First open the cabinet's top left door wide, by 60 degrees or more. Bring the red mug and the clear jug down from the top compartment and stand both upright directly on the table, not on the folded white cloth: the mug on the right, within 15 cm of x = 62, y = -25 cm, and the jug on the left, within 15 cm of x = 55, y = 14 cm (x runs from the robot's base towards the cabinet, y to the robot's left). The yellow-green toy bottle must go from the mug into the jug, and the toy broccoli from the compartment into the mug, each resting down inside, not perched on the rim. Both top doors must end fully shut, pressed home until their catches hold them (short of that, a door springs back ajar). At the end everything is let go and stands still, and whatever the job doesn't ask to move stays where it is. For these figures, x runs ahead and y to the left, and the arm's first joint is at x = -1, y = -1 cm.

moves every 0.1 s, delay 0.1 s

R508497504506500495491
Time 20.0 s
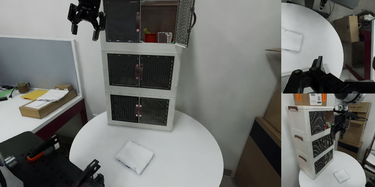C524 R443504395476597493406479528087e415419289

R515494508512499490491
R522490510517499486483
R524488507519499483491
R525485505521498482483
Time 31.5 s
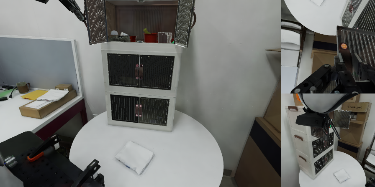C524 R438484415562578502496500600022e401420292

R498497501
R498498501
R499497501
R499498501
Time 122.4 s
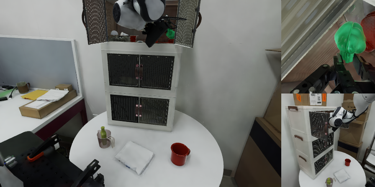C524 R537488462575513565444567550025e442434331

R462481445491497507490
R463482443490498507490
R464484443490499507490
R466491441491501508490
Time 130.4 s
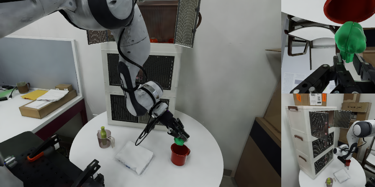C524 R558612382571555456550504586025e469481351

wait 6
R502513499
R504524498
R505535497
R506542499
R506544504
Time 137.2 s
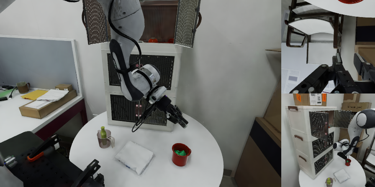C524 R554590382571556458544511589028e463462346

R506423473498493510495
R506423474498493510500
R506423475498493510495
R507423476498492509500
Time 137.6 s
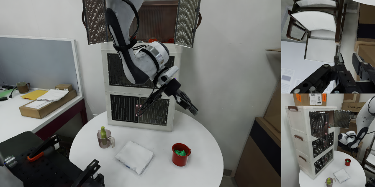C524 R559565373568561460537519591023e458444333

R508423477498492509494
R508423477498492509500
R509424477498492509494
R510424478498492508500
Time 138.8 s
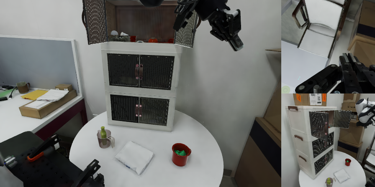C524 R570502353559575471509530595005e437423305

R512434516510484513500
R510445524512483514500
R507459532514484514500
R506468537515484513500
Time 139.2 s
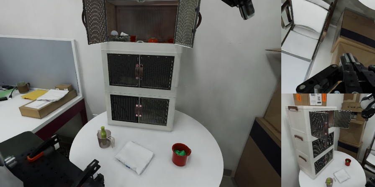C524 R571483357551585490490518598003e435422302

R506476542516484513490
R507482545516485513497
R507487546517485512498
R507489548517485512500
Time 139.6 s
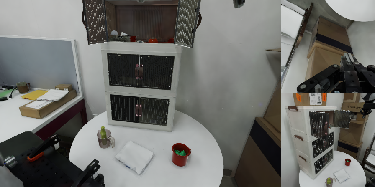C524 R569477368539591513473497596000e437423303

R506491549518485512500
R506490549518485512500
R505490550519485512500
R505490550519485512500
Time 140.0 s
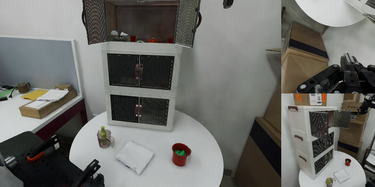C524 R567475381523590536461475589000e444425306

R503489550519485512500
R502489550519485512500
R492488545517488510500
R482487539515491509500
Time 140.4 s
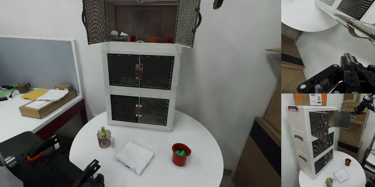C524 R564474394506583555455453576000e451429309

R479487531511493506500
R470486522507497504500
R463487514505500502500
R460489508503501502500
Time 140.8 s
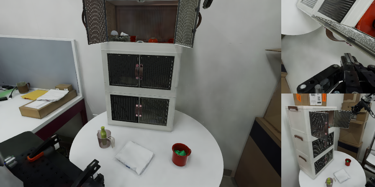C524 R557472403496577564454442567000e451429309

R453489509503504501500
R450492510503507500500
R454495508503508501500
R452497508503509501500
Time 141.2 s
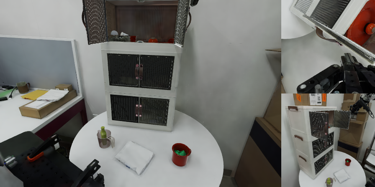C524 R546470406497575566455440566000e443425306

R452497508503510501500
R457498508503509501500
R457497512504510501500
R457497516504510501500
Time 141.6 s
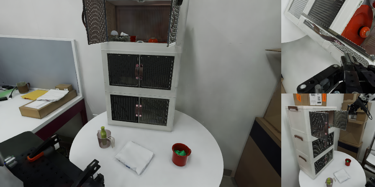C524 R533470410501573568460438567000e431421302

R462497516504510501500
R462497521504510501500
R464496525504511501500
R469496525504510501500
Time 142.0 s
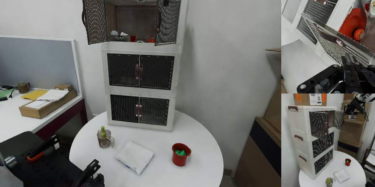C524 R520470417506571570466435568000e423420299

R471495530504510501500
R474495534504510501500
R478495533504510501500
R482495538504510501500
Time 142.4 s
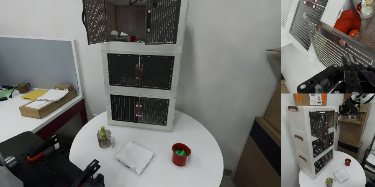C524 R511470426511569572472433569000e419419299

R486495541504510501500
R490495540504509501500
R495497539503508500500
R500497536502507500500
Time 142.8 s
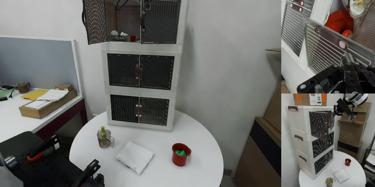C524 R505470436516566573478430568000e419420301

R503495534502506500500
R505493532503505500500
R507491526503504500500
R507491524503503501500
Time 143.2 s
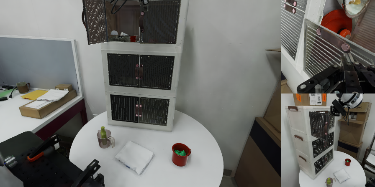C524 R504471442520566573481430569000e421420304

R507491523502503501500
R507491523502503500500
R507491524502503500500
R506491524503503500500
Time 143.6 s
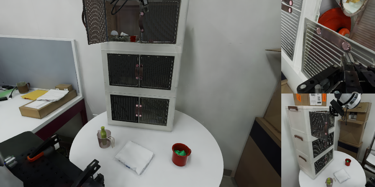C524 R505471444521566572482430569000e422420305

R506491524503502500500
R506491522503502500500
R506491520
R506491518
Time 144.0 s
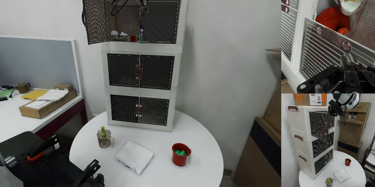C524 R505471447522565572483429569000e424421307

R505491516
R505491514
R504493512
R503496508
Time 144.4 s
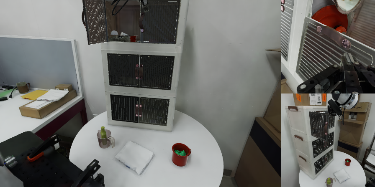C524 R506469449523564573484428568000e425421308

R503498505
R502498505
R502498505
R492494495
R482490484499500500500
R472486474
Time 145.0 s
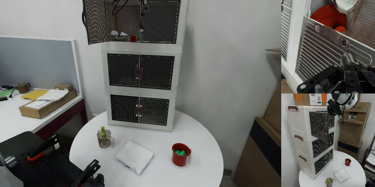C524 R505469449523564573484428568000e424421308

R472487472
R463489467496500499500
R458491464493500499500
R452492462491500499500
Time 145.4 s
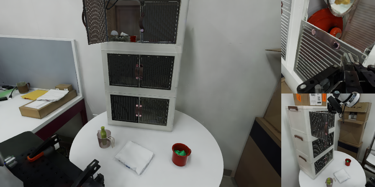C524 R498463446524564573482429568000e418420303

R461495465492501499500
R461495463492501499500
R462496462491501498500
R459496460490501498500
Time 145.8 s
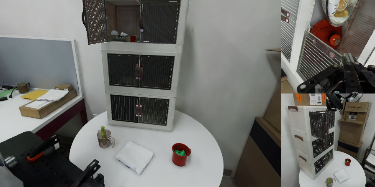C524 R488459442524566571481432571000e411419297

R467498464492502498500
R467497463492502498500
R466497462491502497500
R462496461490502497500
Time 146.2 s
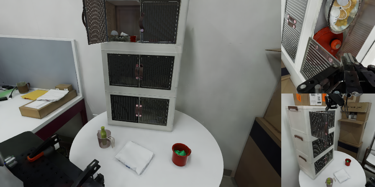C524 R477455436525570567479436574000e402420291

R469498465492503498500
R468498465492503498500
R468498464491503497500
R464497463490503497500
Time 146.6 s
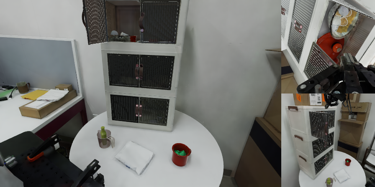C524 R466451431526573564478441577000e394422285

R472499467492503497500
R469500471492503497500
R466501474492503498500
R460502476492503498500
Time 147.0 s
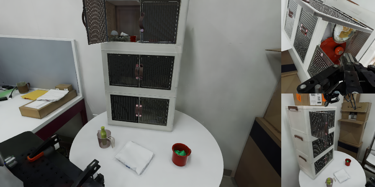C524 R455448426528575559477445580000e388425281

R469502479493503498500
R467503485494503499500
R464504491495503499500
R459506496495503500500
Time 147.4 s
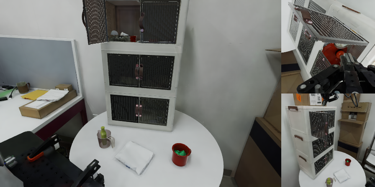C524 R444447424530577556477449583000e382428278

R468506495495503500500
R474518495495503500500
R480529495495503500500
R483536495495503500500
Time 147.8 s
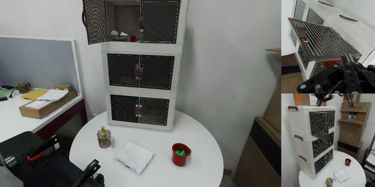C524 R432449425530578555477450584000e380429277

R497545493496503499500
R510549491497502499500
R521552490
R519541490
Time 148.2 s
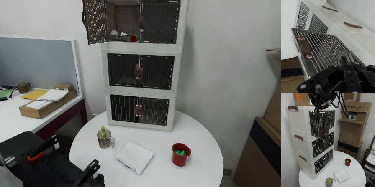C524 R430461426531580552479453585000e379430278

R527529488500501499500
R535518486501499499500
R539513486
R545510486502498500500
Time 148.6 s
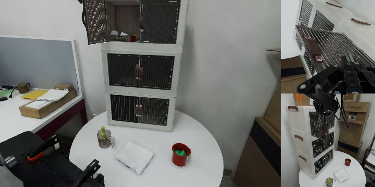C524 R439467425533579552479452585000e380429278

R547509489503497501500
R542509491503496501500
R543509495503496501500
R542509500504496502500
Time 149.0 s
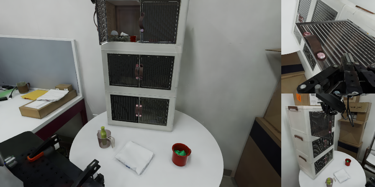C524 R451467423533577555478450584000e383427279

R538509502504496502500
R538509507504495502500
R539509511504495502500
R535507513504495502500
